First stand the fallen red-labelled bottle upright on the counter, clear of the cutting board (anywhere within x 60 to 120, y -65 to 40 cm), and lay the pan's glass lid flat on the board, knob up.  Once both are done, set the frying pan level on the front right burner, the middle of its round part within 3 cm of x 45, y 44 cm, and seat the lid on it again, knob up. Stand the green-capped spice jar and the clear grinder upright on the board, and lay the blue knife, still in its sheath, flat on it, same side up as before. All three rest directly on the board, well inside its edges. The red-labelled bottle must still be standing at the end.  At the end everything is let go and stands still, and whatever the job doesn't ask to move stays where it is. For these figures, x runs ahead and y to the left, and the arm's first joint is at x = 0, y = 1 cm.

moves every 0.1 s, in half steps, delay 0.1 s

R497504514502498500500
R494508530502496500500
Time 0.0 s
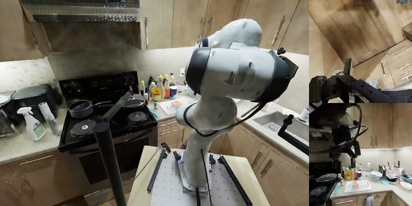C531 R593600437508599494401509514088e547528328

R485516557506490502500
R479522581508486503500
R474526596508484505500
R474528602508482505500
R475524604506482504500
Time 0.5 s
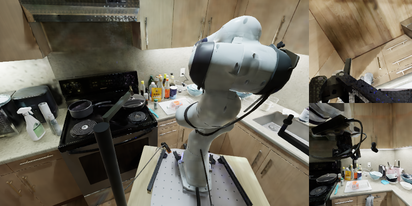C531 R590604448507600499401507509088e551525334

R483514581504486504500
R485512583506486504500
R485512589506484504500
R480514599508482505500
R483510581506484504500
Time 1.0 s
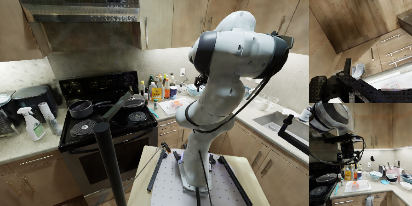C531 R586608462506600504400506501088e555520344

R483514585506484504500
R484514591508484505500
R482516601508482505500
R485514583506486504500
R485516587506484504500
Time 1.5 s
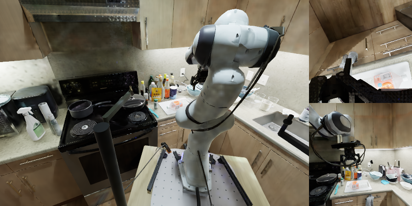C531 R582612476504600508400504493088e557517356

R484518593507484507500
R481518603507482507500
R487514583506486504500
R489516587506486504500
R486518593508484505500
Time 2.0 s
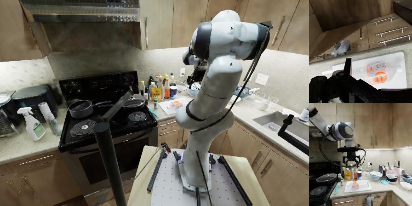C531 R579615489501599512401503485088e559515369

R483520603510482505500
R489516585508484505500
R489518589506484504500
R488518593508484505500
R483520605510482505500
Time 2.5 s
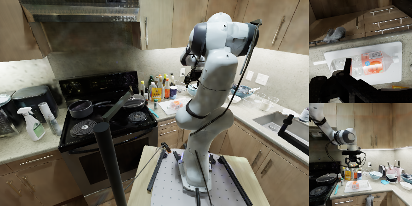C531 R575619503497599516403501477088e559516381

R489516587508486503500
R489518587506486502500
R489516585506486502500
R489514583508486503500
R490514577508486503500
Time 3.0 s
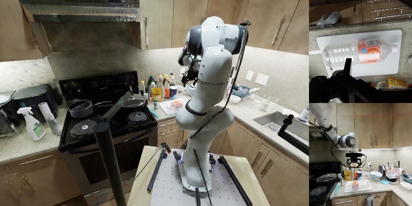C531 R572623516494598520405500470088e559518393

R490512567506488502500
R493510558506490500500
R494506552506490500500
R494504544506492500500
R495500534504494502500
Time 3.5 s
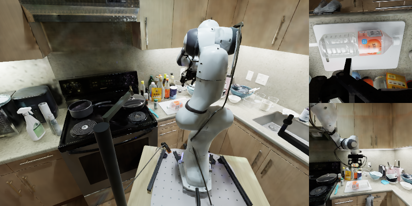C531 R571625524493597521406500466088e558520400

R495500532504494502500
R493500532504494502500
R493500532504492500500
R493502534504492500500
R494502528504494500500
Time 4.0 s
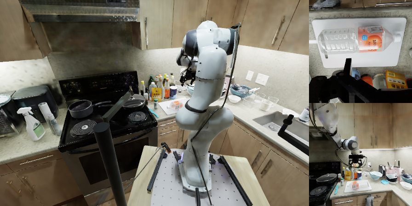C531 R571626527492597522407501464088e558521403

R494500524504496502500
R496498520
R497498516
R497496516
R497496514
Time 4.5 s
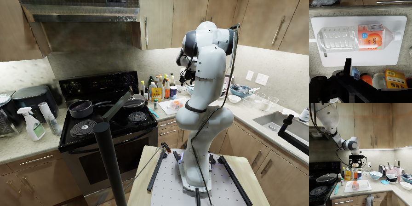C531 R570626529491597522407500464088e558521404

R499498512
R499500510
R500502506
hold
hold
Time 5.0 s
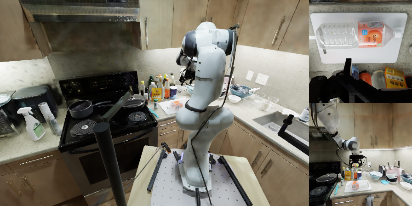C531 R570626530491597523407500462088e558522405

hold
hold
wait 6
R496504498500496496478
R490510497500492494478
R486516497503486490480
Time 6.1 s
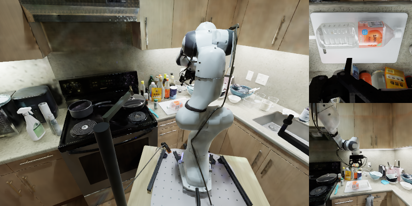C531 R569626531491597524408500462076e558522405

R484524495503482486491
R479540490504476478500
R471552488504470472500
R463560487507464468500
R457564484507458466500
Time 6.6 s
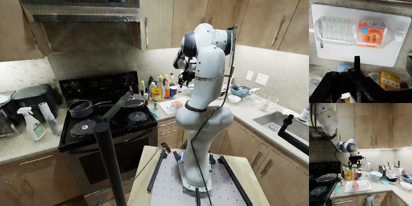C531 R565631531498597526415512449067e556523407

R455566484507456466500
R457564484507456466500
R459562485509456467500
R459562487509456467500
R459562485509458467500
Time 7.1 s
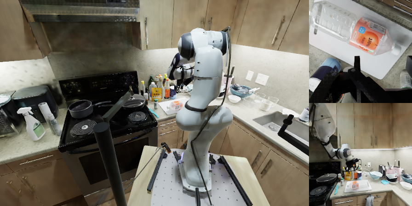C531 R556642531509594532438531428067e553524410

R459562487509462469500
R459560487509462469500
R459560489509462469500
R459560489511462469500
R459560489511462469500
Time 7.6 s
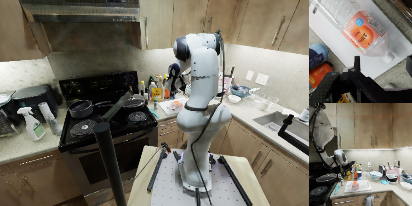C531 R547653530518589541467545417067e547527415

R457562490510462471500
R457560490508462471500
R458558497509462469500
R458556503511462469500
R459552511513462469500
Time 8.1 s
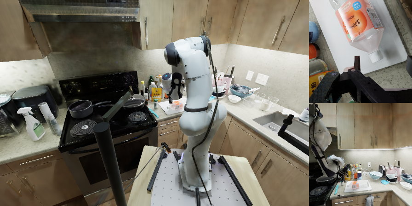C531 R539664527523583550499552415067e536533419

R463546513512466473500
R470538518510472477500
R476530518510478481500
R482522519507482485500
R489514517507486489500
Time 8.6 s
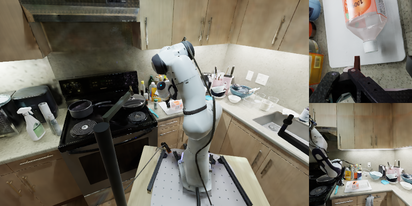C531 R532673526524578558523554419067e522541421

R495506516507490493500
R495502512507492493500
R491502511507492493500
R491504509507492493500
R489506509509490493500
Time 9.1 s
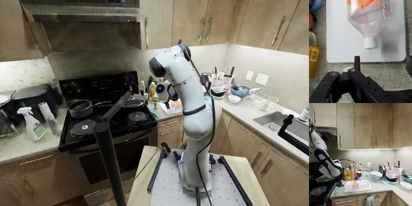C531 R530676527523576560531553421067e519544422

R493502509508494495500
R497498512506498497500
R501492512
R503492512
R505492510
